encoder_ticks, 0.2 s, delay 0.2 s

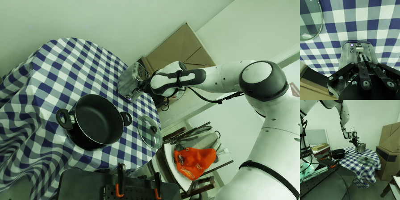R joints -8 44 1 -107 -19 169 22, 694 -70 144, 29 -7 -95, 21 98 -1, 4. Camera 3 490 621, 63 -63 -45, -15 -67 73
1958,2543,2057,828,1836,3965,2300,4

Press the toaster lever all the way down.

1959,2357,2061,621,1836,3986,2311,64
